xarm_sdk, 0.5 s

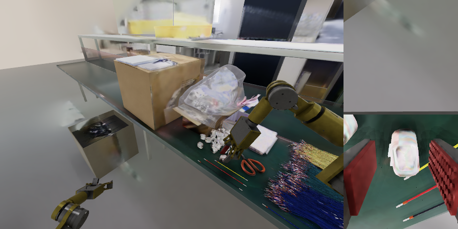R 500 -241 28, 7 30 -95, -100 -1 -8, 39. L 569 423 -274, 74 1 -67, 2 -100 1, 83. Base. Camera 52 -2 533, 85 0 -53, 0 -100 -1
right.set_servo_cartesian([499.7, -241.0, 27.9, -175.2, 17.1, -87.8])
right.set_gripper_position(404)
left.set_servo_cartesian([568.6, 422.9, -274.0, 178.9, -48.1, 2.0])
left.set_gripper_position(850)
base.move(0.0, 0.0, 0.0)

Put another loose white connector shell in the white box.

right.set_servo_cartesian([499.8, -240.0, 24.3, -175.1, 17.1, -87.4])
right.set_gripper_position(189)
left.set_servo_cartesian([568.5, 422.9, -273.9, 178.9, -48.2, 2.0])
